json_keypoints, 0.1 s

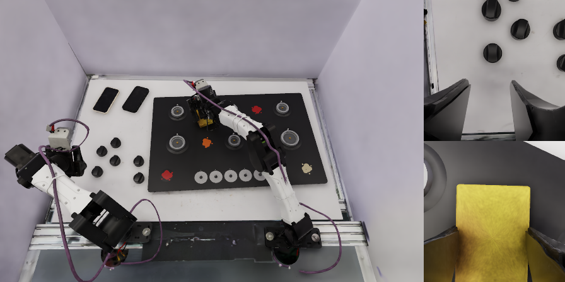R 524 43 49, 65 32 -69, 47 -88 3, 70. L 192 462 172, 71 -1 -71, 1 -100 2, 46. Camera -166 5 992, 50 -1 -87, 3 -100 2
{"right": {"points": [445.7, 4.6, 131.3, 503.0, 82.7, 47.4, 545.0, 3.5, 50.3]}, "left": {"points": [107.1, 463.4, 256.6, 192.1, 429.5, 172.3, 191.7, 495.2, 171.1]}}

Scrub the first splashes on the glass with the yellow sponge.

{"right": {"points": [451.9, -3.3, 116.6, 511.4, 58.9, 29.3, 536.1, 15.3, 29.5]}, "left": {"points": [107.1, 463.4, 256.6, 191.9, 429.0, 172.2, 191.6, 495.3, 170.9]}}
